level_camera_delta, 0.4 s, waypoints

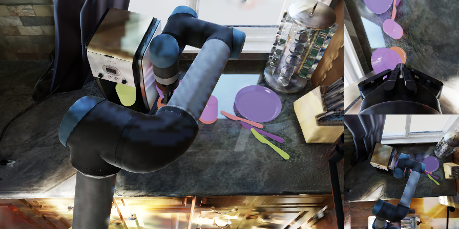R -9 822 667, 5 97 24, -19 24 -95, 3. Camera 997, 0 81 58, 100 0 0

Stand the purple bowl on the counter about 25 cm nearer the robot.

R524550371501500500497
